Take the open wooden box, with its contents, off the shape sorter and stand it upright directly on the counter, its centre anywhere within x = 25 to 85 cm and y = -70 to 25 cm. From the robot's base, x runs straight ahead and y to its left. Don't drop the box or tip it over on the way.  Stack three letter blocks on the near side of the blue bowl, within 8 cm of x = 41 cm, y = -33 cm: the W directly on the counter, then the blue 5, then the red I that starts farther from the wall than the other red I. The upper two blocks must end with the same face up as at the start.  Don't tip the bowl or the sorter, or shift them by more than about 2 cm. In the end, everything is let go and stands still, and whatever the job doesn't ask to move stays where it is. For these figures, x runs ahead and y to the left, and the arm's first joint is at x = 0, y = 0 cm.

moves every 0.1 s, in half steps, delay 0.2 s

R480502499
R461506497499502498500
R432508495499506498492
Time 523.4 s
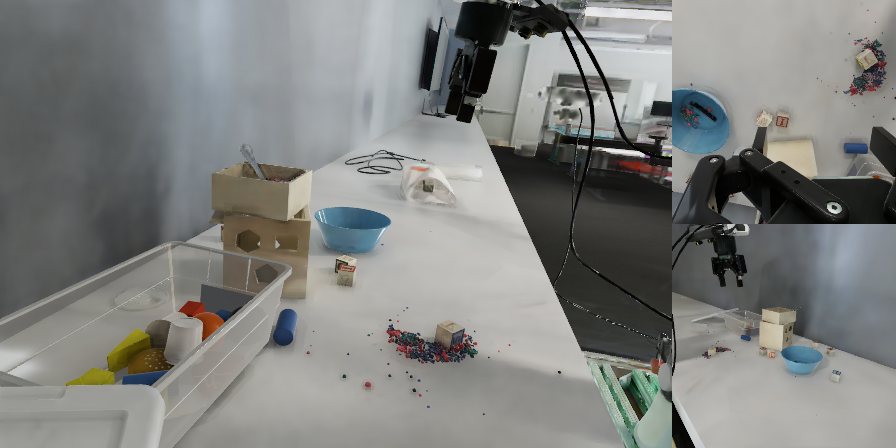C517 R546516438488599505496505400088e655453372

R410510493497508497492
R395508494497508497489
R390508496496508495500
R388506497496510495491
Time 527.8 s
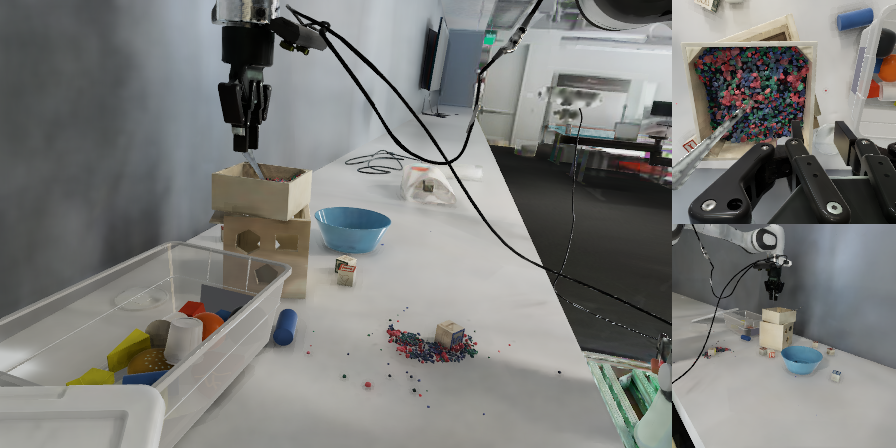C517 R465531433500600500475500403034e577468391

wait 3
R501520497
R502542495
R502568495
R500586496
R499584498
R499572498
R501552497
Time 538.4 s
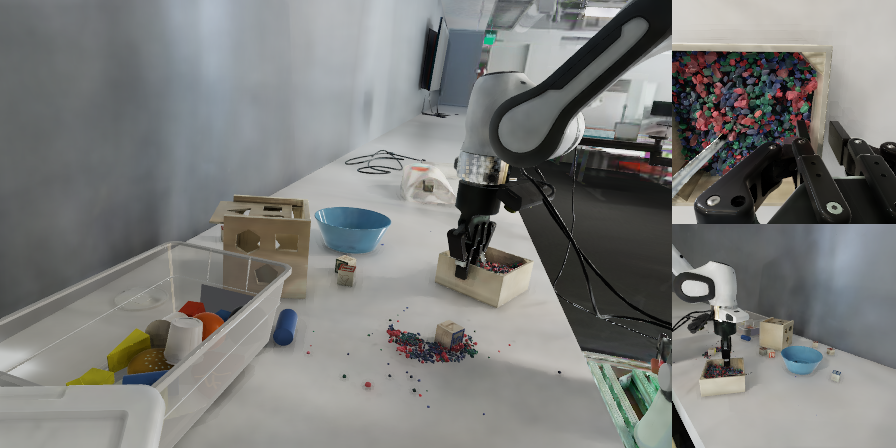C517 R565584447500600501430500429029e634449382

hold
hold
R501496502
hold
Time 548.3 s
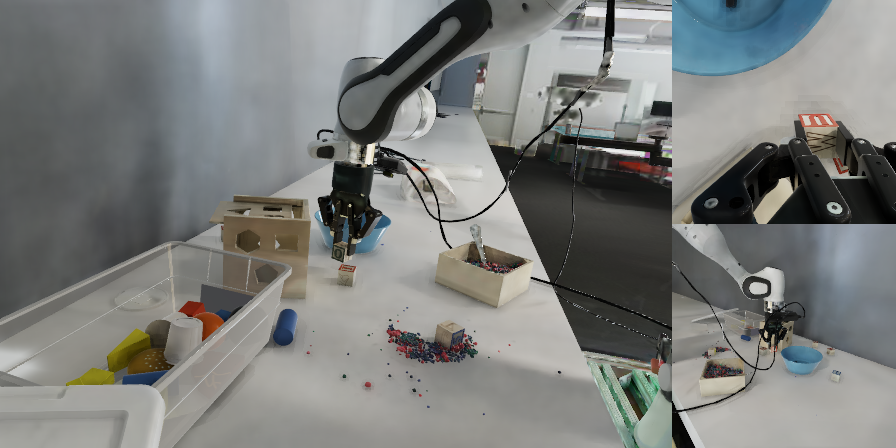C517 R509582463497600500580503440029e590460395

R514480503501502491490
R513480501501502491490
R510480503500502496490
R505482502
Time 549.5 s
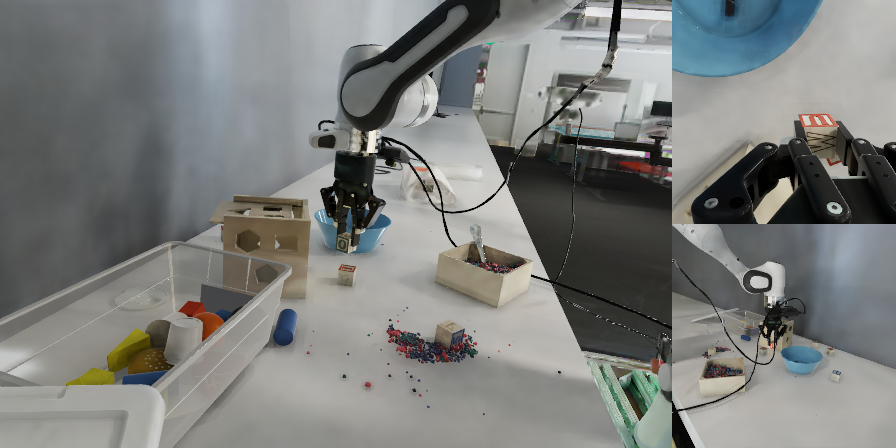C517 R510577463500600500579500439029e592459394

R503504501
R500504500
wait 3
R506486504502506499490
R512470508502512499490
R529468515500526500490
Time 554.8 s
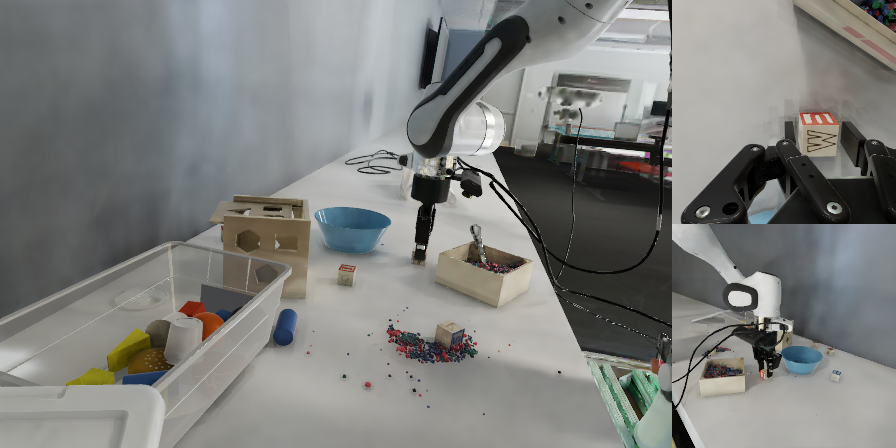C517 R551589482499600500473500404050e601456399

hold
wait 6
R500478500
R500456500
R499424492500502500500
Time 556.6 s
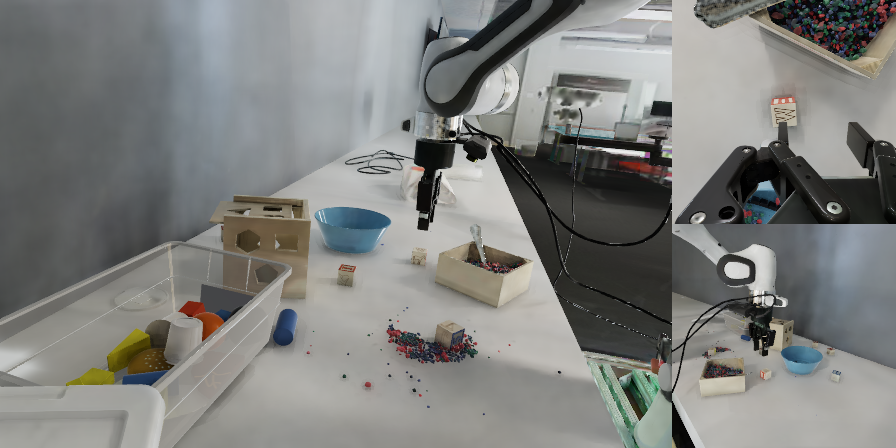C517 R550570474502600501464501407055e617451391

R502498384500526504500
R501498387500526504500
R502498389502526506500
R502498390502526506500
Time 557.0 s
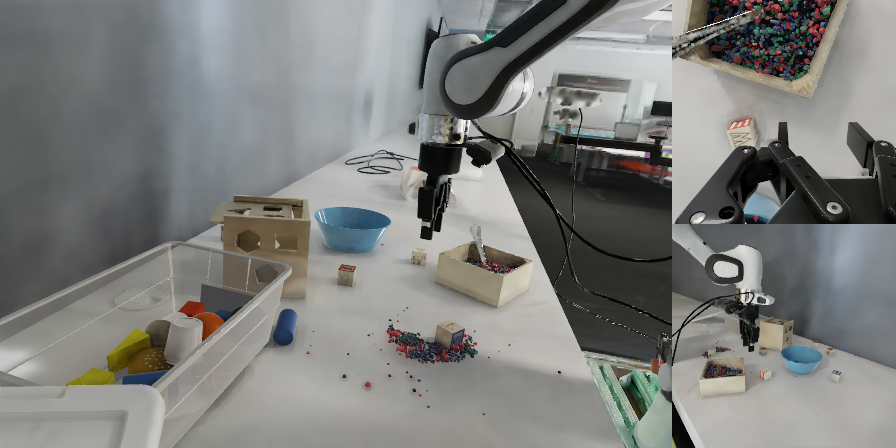C517 R549570458502600499452501412055e626449387

R503496392502526506500
R501496393502526506500
R502498395502526506500
R502498395504526505500
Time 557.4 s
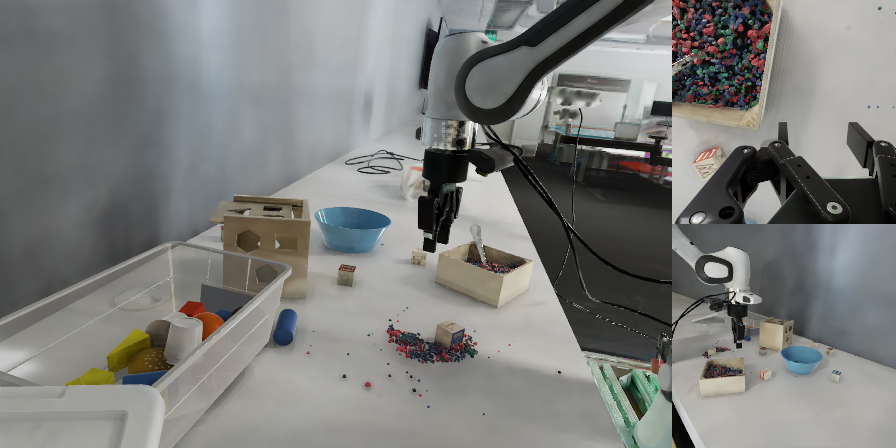C517 R548571443503600499441501419055e632449383

R502500395504526505500
R500502396503526508500
R500502396503526508500
R499504398501526508500
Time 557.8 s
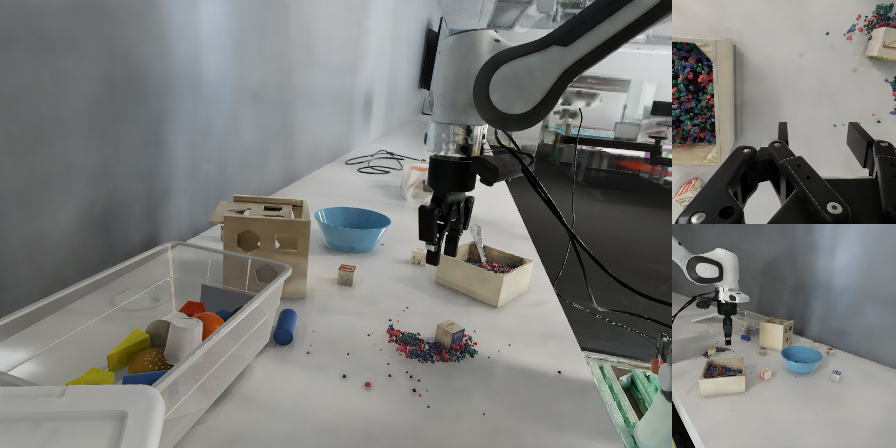C517 R548571429503600499432502427055e638449379

R499504404501526508500
R499504422499522509500
R499506432499518509505
R498506443499516509505
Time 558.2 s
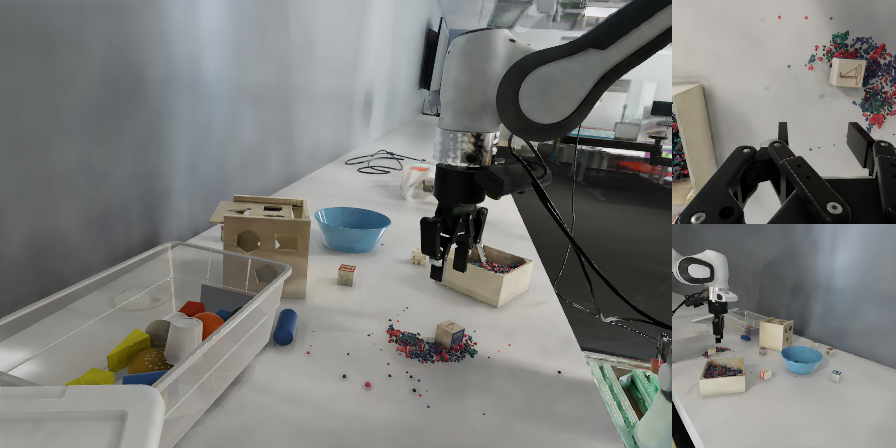C517 R548572416504600501424503435055e643450376

R498506448498514507500
R498506454498514507500
R497504458498512507500
R496504467498510507500
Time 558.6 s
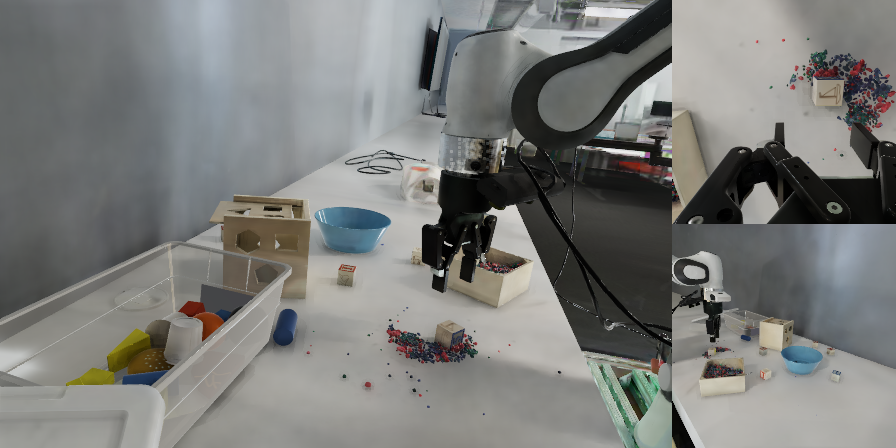C517 R547573409503600501420503440060e645450375

R498506471498508507500
R497508474498506507500
R498512471496506508500
R498512471496506508500
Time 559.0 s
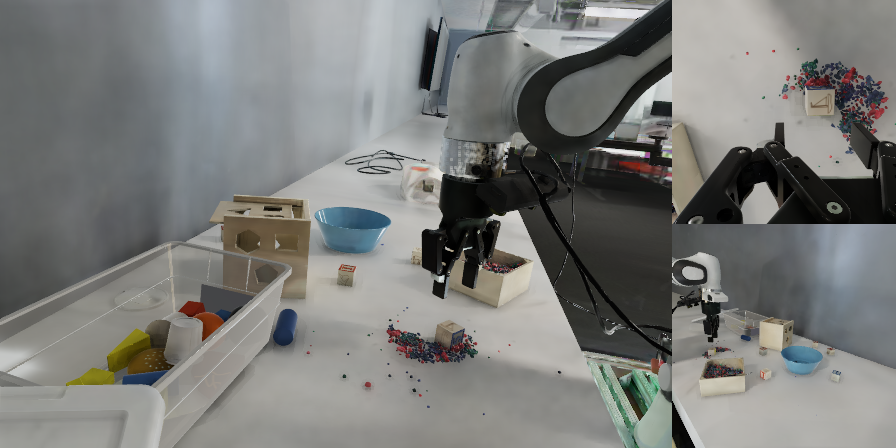C517 R547574406503600501418503442060e645450374

R497510475498506507500
R498506482498506507500
R496502484498504507500
R497502486498504505500
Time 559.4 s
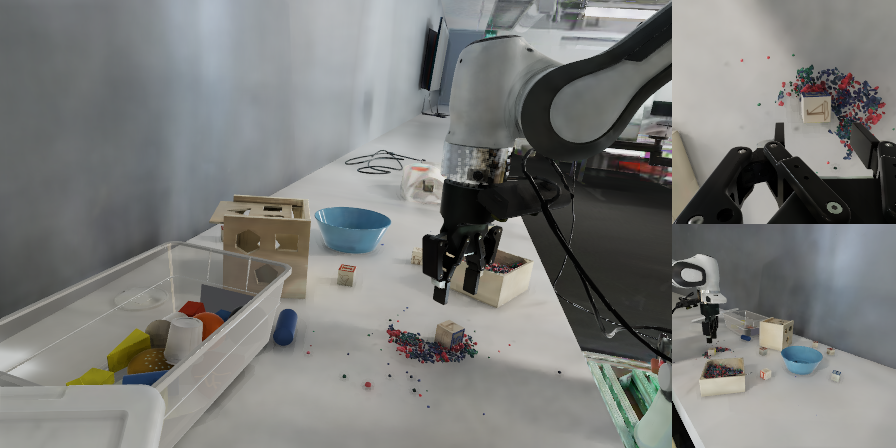C517 R547576404503600501418503443060e645450374

R497502486498504505500
R500500487498504505500
R501500491
R500498496
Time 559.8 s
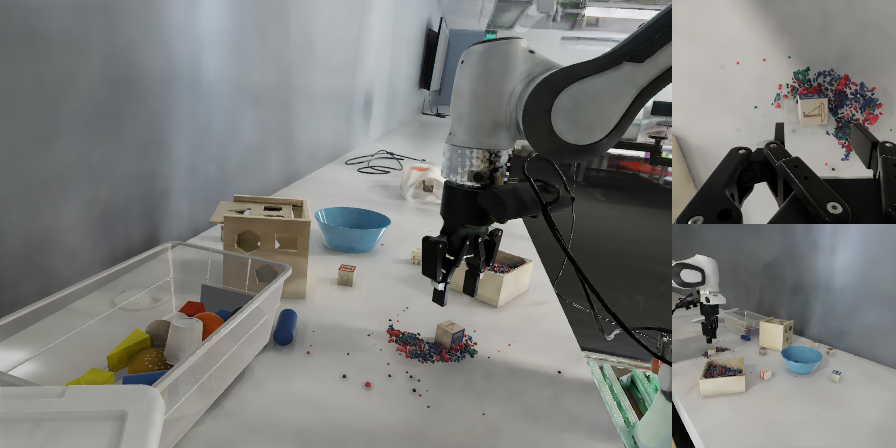C517 R547576403502600500417501444060e645450374

hold
hold
hold
hold
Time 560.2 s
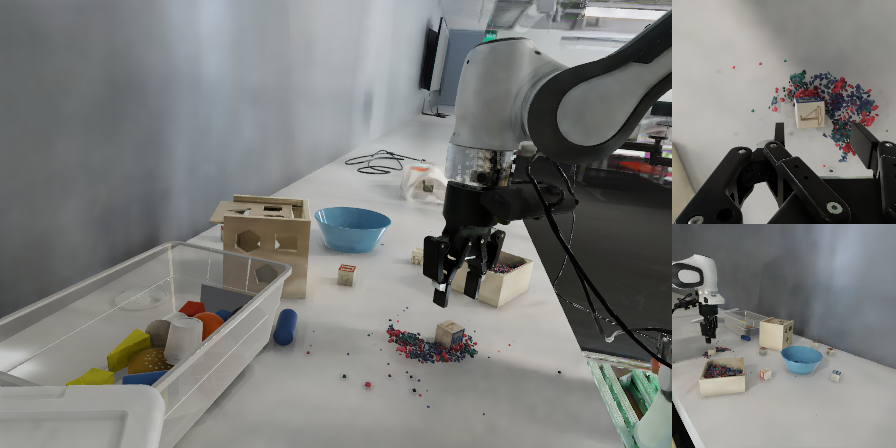C517 R547576403500600500416500445060e646451373

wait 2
R500518500502494499500
R499536498502488499500
R499558498501486497500
R501574502501482497500
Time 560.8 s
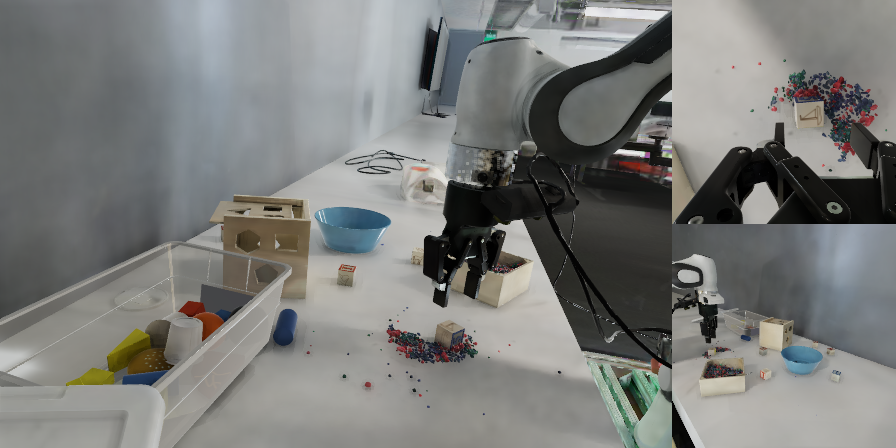C517 R547576402499600500417499445060e646451374

R500574506500486496500
R499568509500488496500
R497552510500492496500
R497538510499492498500
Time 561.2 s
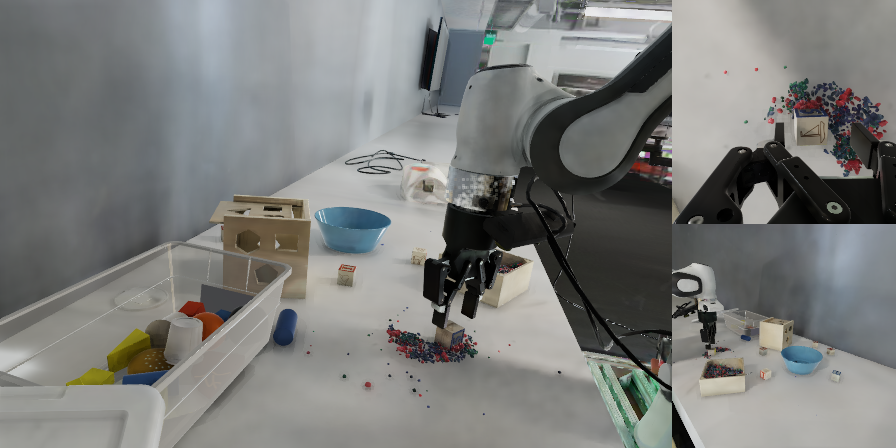C517 R547584401499600500419499441060e641449375

R497524510499494498460
R497514510499494498460
R499508509499494498460
R497504510499494498460
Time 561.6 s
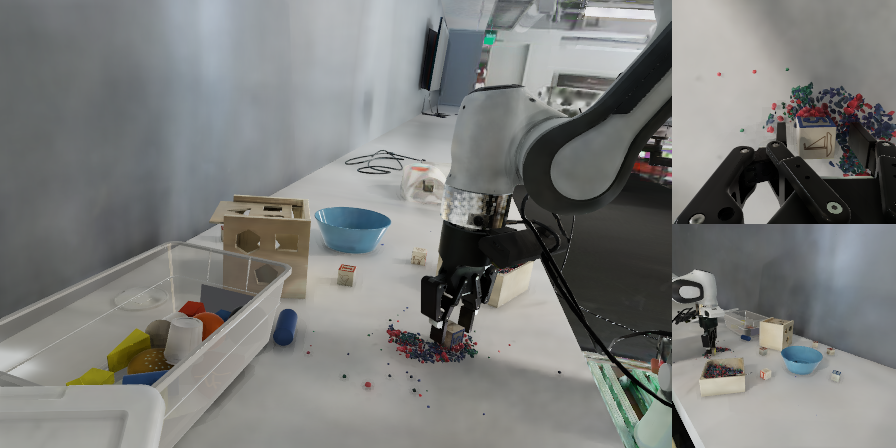C517 R547590401499600500419500441053e635449377

R497504510499494498461
R497504510499494498470
R496504508499496498471
R498504507499496498471
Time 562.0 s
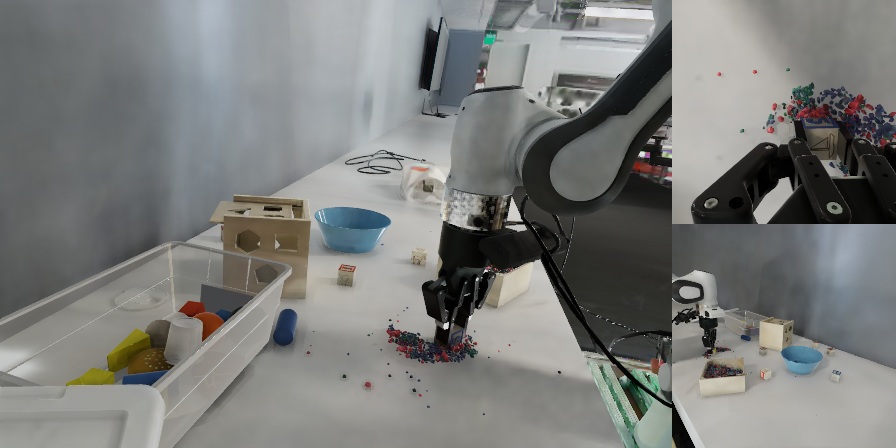C517 R547590401499600500420500440030e634449377

R498504505
R499504503
R501504502
R503504501
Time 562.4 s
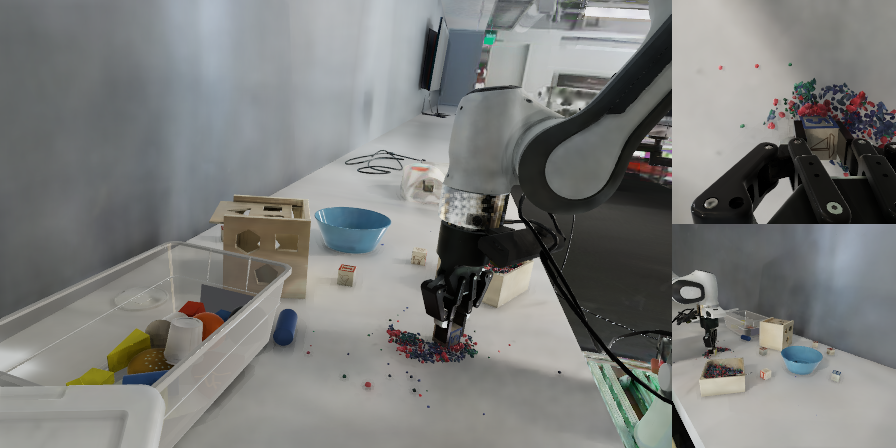C517 R547590402499600500421499439030e634449377

R504490499
R504474499
R504452499
R504432499
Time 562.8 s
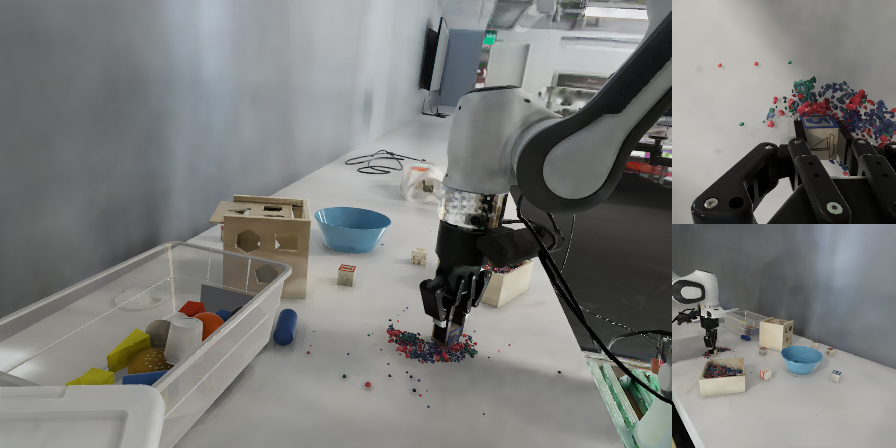C517 R546590402500600500421499438030e634449377

R504424499
R508422497
R509442497
R513460495
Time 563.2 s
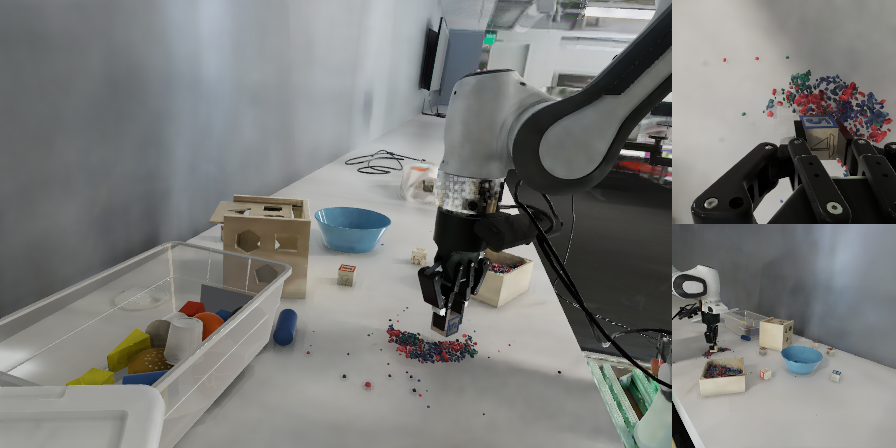C517 R545584403501600499421500439030e637449376

R513474495
R513482495
R513486495
R511486496
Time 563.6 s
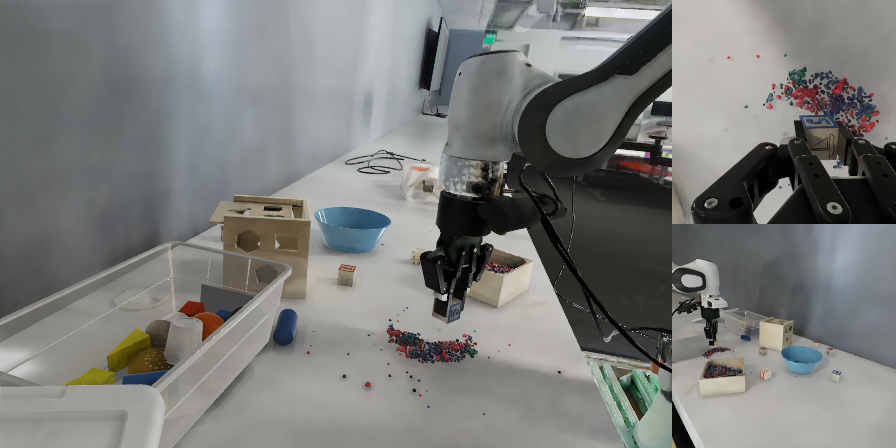C517 R545580403500600499421499438030e642450375

R509486497
R508490497
R506494498
R504500500
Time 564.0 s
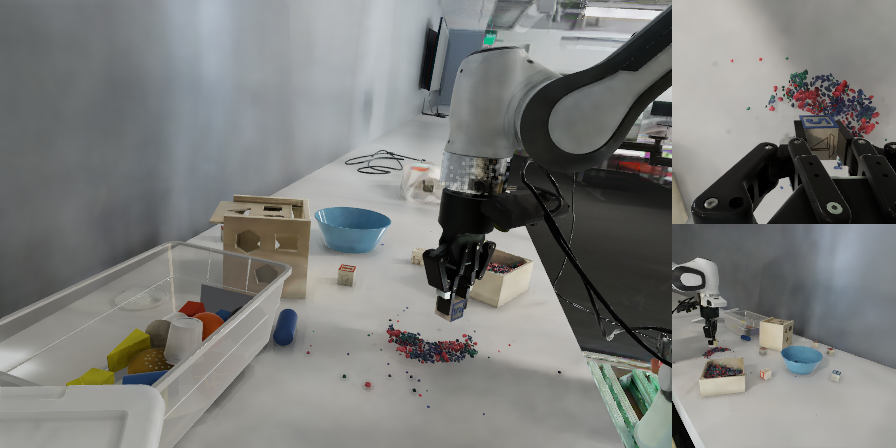C517 R546578402500600499421500438030e643450375

R504504500
R503504501
R501504504
R500502504
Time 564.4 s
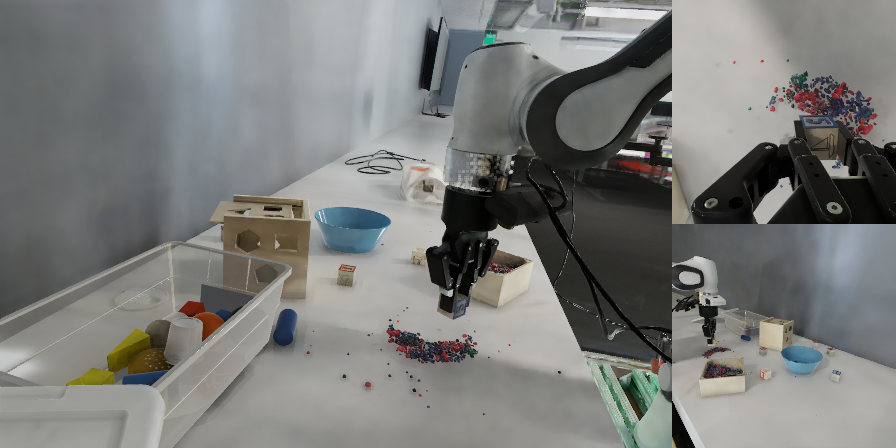C517 R547577402500600499422500438030e645450374

R500502504
hold
hold
hold
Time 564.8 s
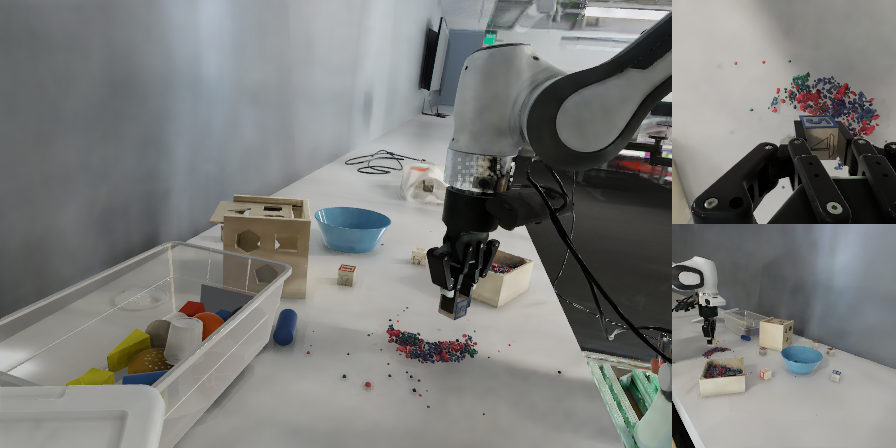C517 R547578402500600500421500438030e645450374

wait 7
R497482503
R498462505
R500444528500494500490
R502430546500490500490
R507440570500482500490
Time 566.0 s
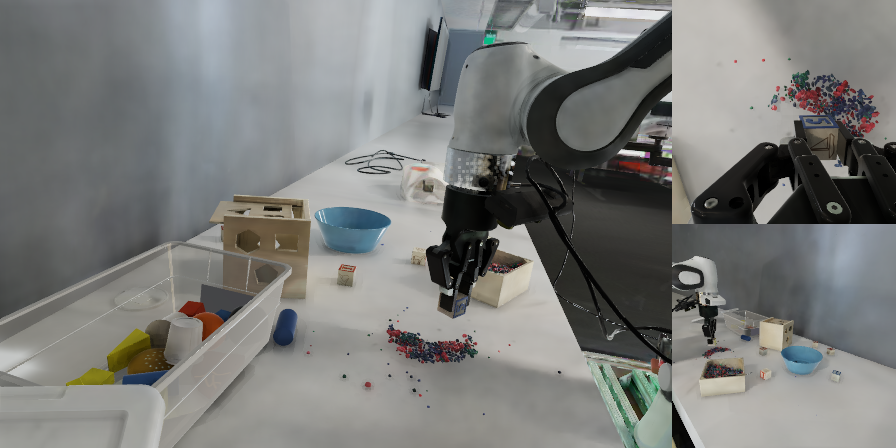C517 R547576403500600500421500438030e646450374

R510456584497478499490
R514474591495476498490
R513486593494474496490
R511494594496474495490
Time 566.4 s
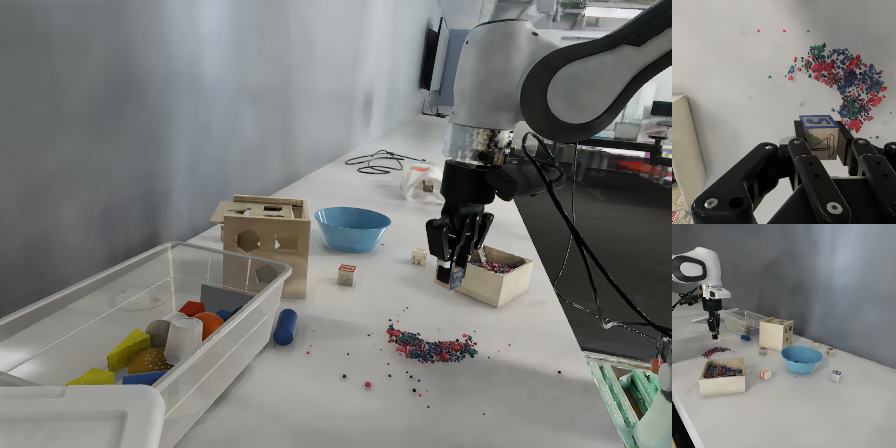C517 R547570412498600502425500434030e648451373

R507498595496474495490
R504500599496474495490
R502502599496474495490
R501502602496472495490
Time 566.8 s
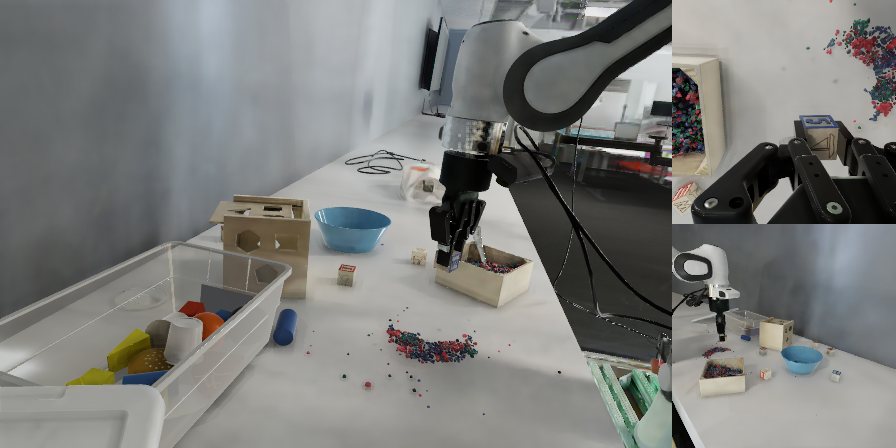C517 R549568425498600502432500426030e646450376

R500502604498472494490
R498502605499472496490
R499502607499474496490
R499504607499474496490
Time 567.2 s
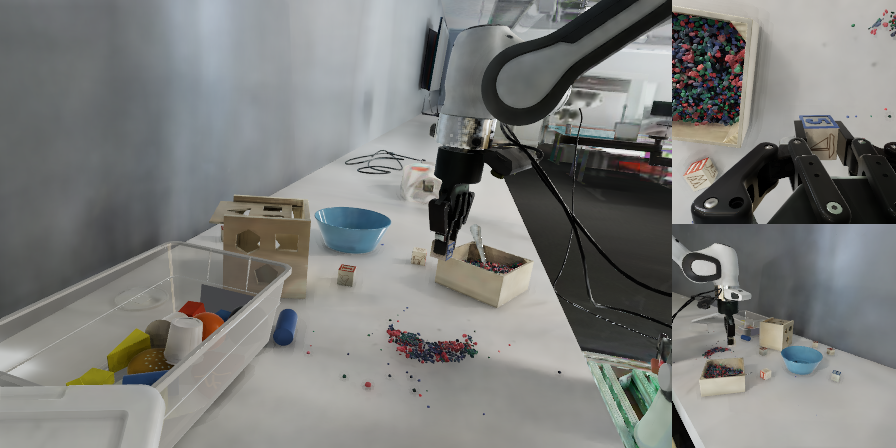C517 R550569439499600501441500419030e640449380

R499504607499474498490
R497506608497474499490
R496506606497474499490
R494508605496474500490
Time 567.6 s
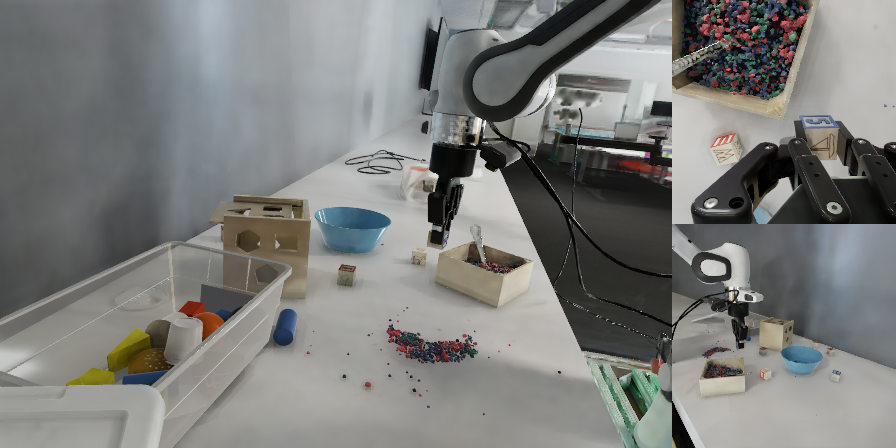C517 R551569453500600501451501413030e633449384

R492508605496474500490
R492512605496474500490
R492516601498476501490
R490514578498482501490
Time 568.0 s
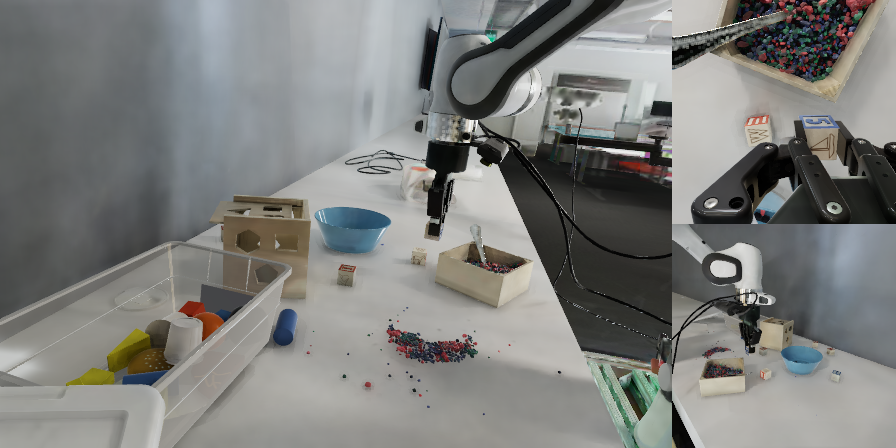C517 R553570467500600501461501408030e625449388

R489524564498486501490
R489528551498488501490
R489530547498488501490
R492524537498490501490
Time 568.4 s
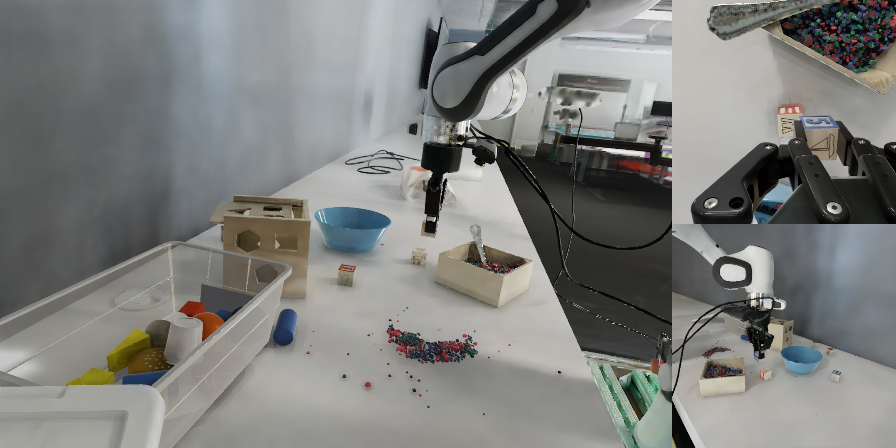C517 R553572477501600501469501405030e616451392

R491522529499494503490
R491520521497496503490
R491520516
R492518514
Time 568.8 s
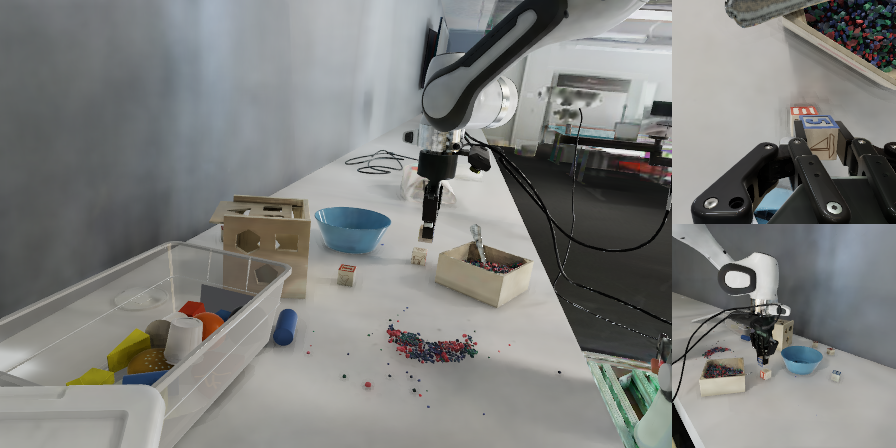C517 R553577480502600501472501404030e611452395

R492512514
R492512514
R492512512
R492514512
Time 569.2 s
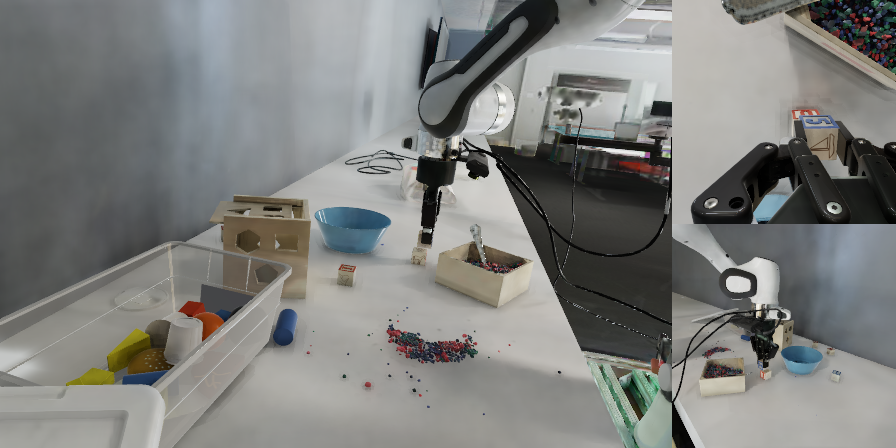C517 R553580481502600500472501404030e608453396

R492510512
R492506512
R493502509
R491500510
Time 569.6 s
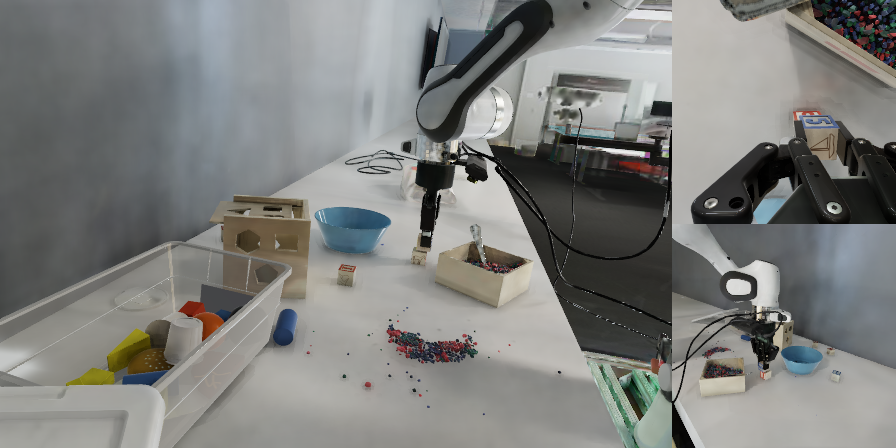C517 R553582481502600500472501404030e607453396

R491498510
R491498510
R493498509
R496498508
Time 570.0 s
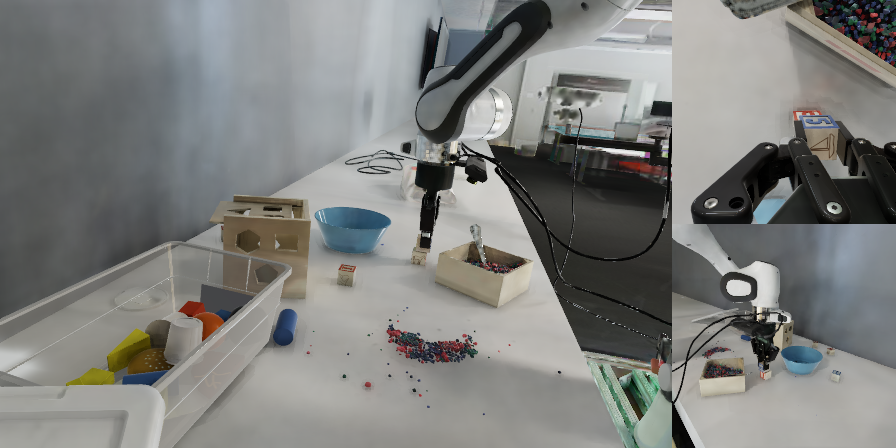C517 R552582481501600500472500404029e607454396

R500500504
hold
hold
hold
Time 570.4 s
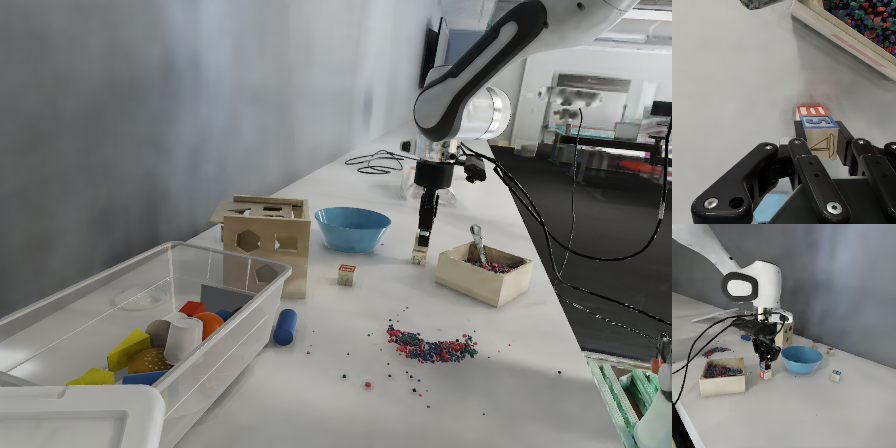C517 R552582482500600500473500404029e606454397

hold
hold
R499498498500500500526
R499498498500500500526
R499498498500500500526
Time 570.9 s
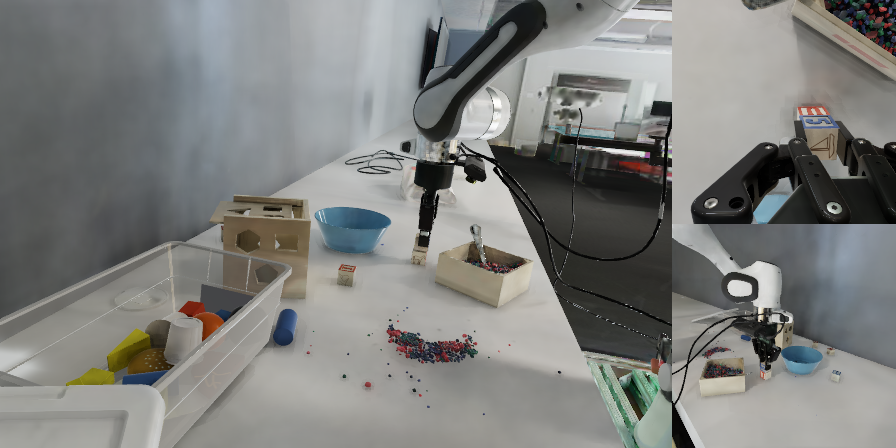C517 R552582482500600500473500404029e606454397

R499498498500500500518
R499500498500500500510
hold
hold
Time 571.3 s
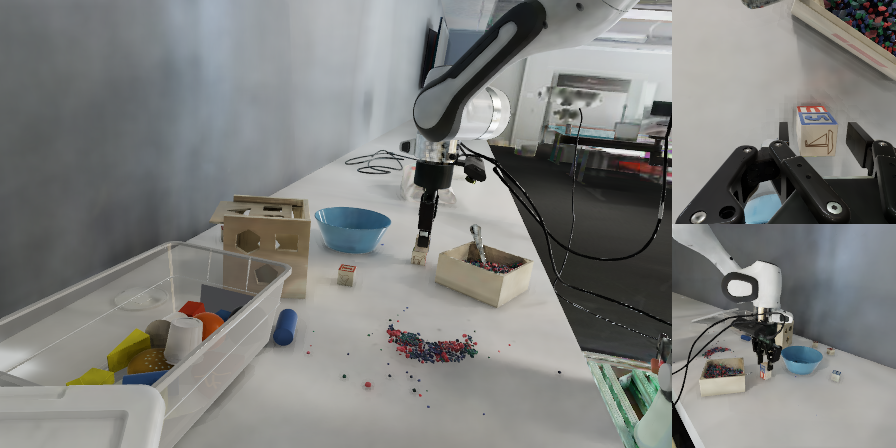C517 R552582482500600500473500404055e606454397

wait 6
R502478499
R502458499
R493428492
R487406481
R468412465
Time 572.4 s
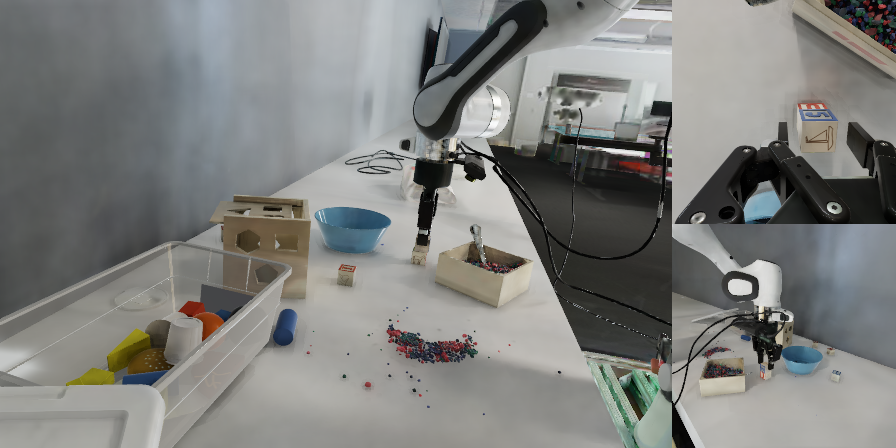C517 R551580483499600500473500404055e607454396

R454426451
R444458440
R438484435
R436500436502500493500
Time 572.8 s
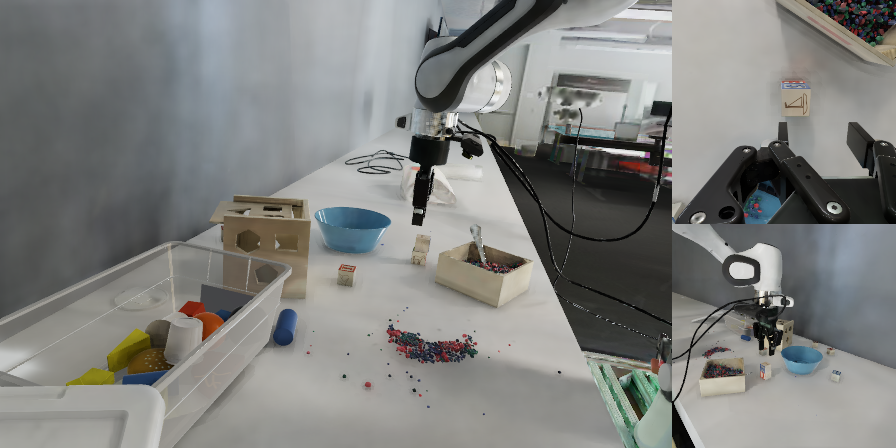C517 R545569479498600499473499404055e612452393

R437508440502500493500
R438512442502500493500
R438514446502500493500
R436516449502500495500
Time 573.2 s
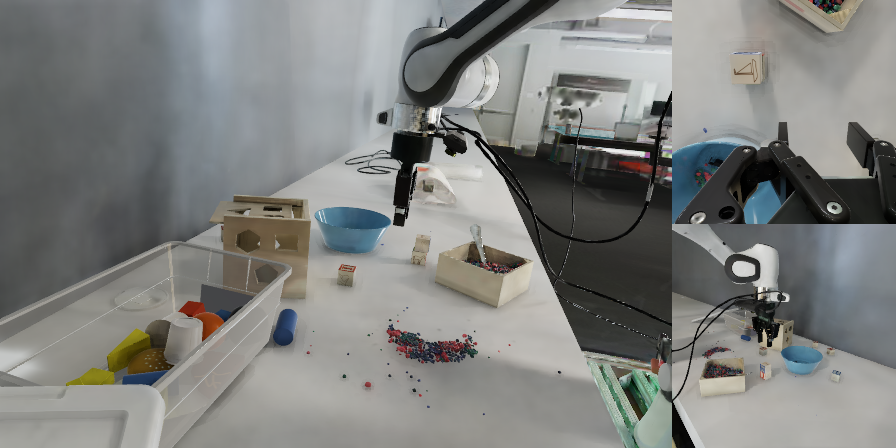C517 R534568469498600499474498403055e611451391

R431516451
R429518452
R431520457
R441518468
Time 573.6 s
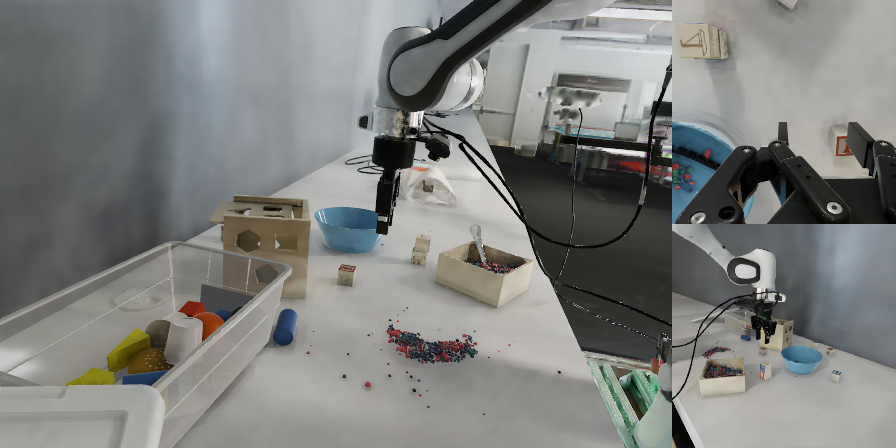C517 R525569459499600499476499403055e608452390

R449518476502504499505
R457518482502504499505
R460516485
R465516487
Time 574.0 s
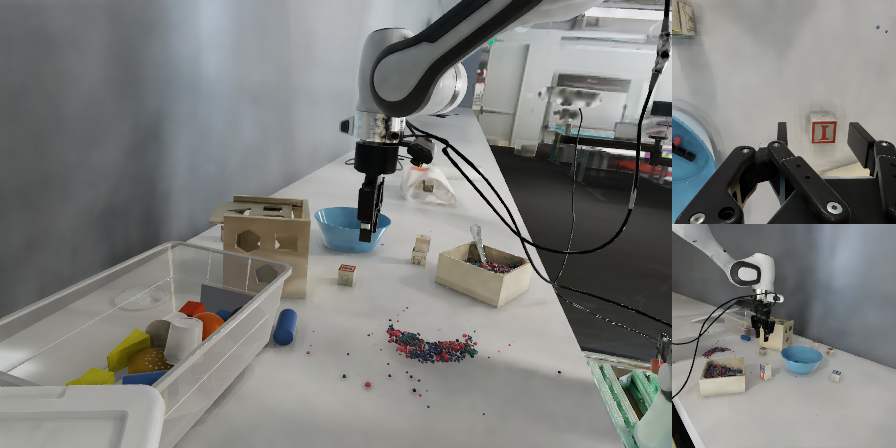C517 R518571453500600499476499403058e604453390

R468514488
R474512493
R477514496
R479516495
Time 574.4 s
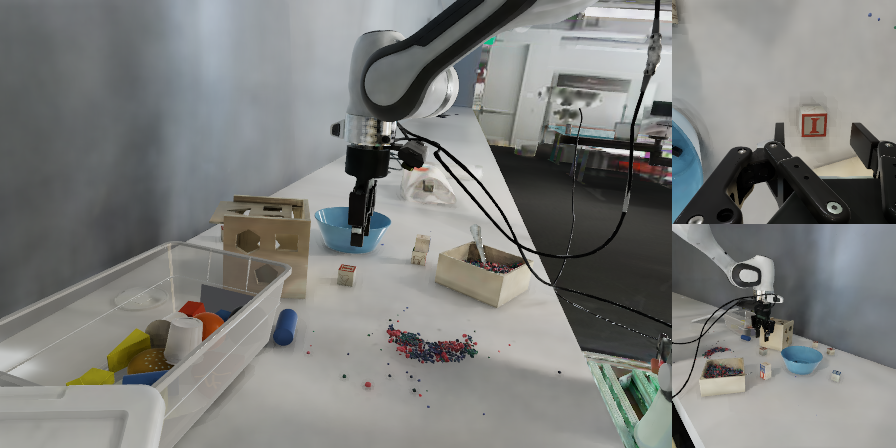C517 R514573451500600499476499403060e601454389

R479520495
R479520495
R482518496
R484512497
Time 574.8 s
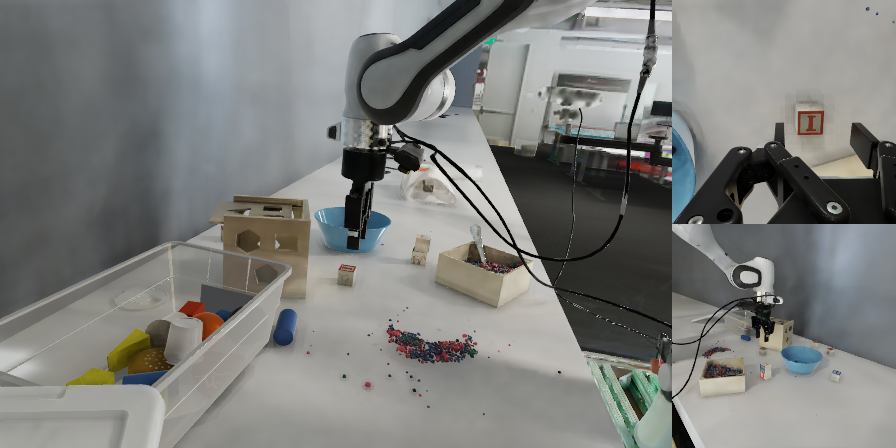C517 R513574450500600499476499403060e600454389

R485508501
R487506500
R487506500
R489506500
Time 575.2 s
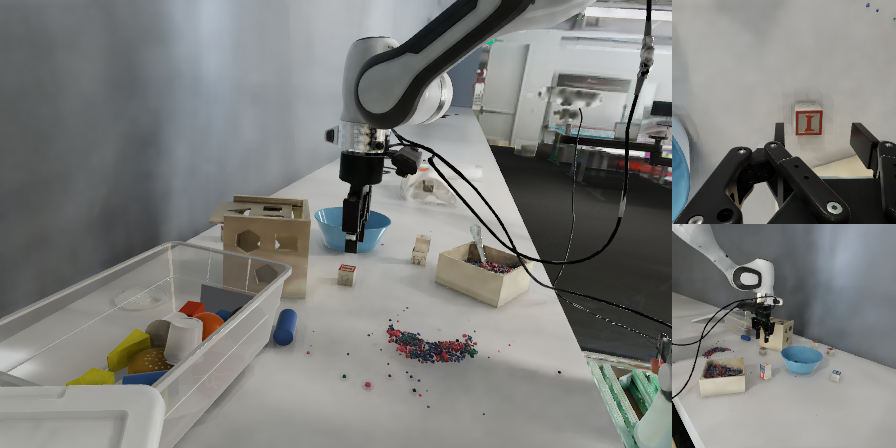C517 R512575449501600499476500403060e599455389

R490506502
R494506502
R497504503
R500502504
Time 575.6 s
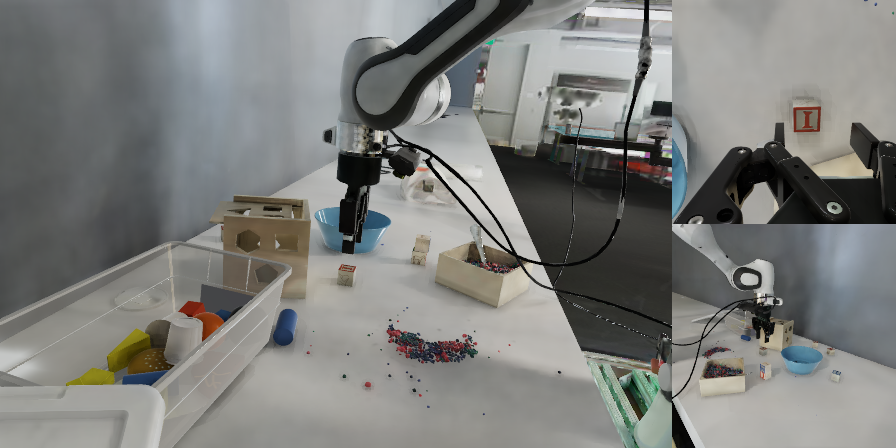C517 R511576449500600500475500403060e598455389

hold
hold
hold
hold
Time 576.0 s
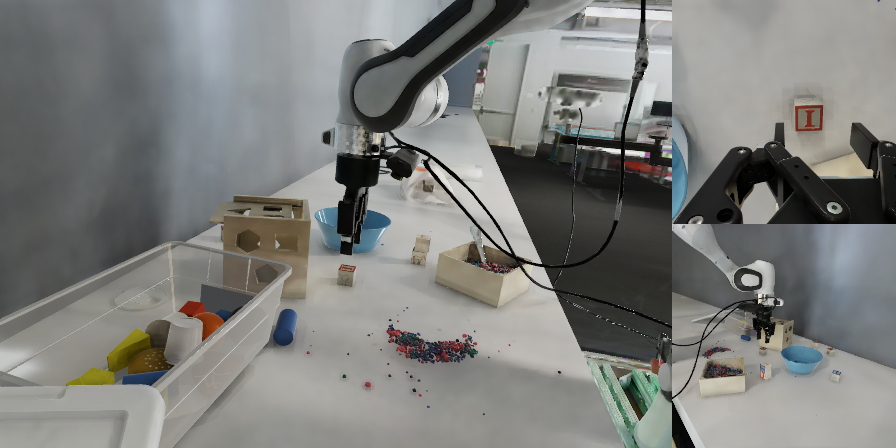C517 R511576450500600500474500403060e597455390

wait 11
R500516500500496500500
R499532503
R497556503500494500500
R498576505500494500500
R498578507
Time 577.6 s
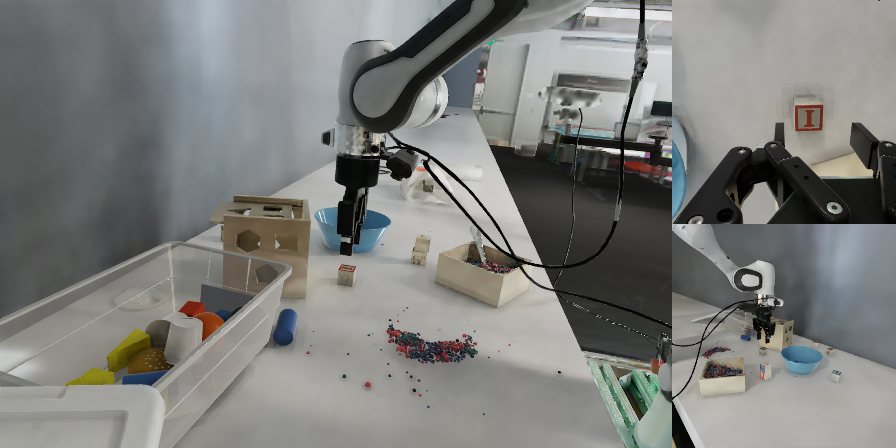C517 R510577450500600500475500403060e597456390

R500572506
R500554506
R500538504
R500522504501496502460
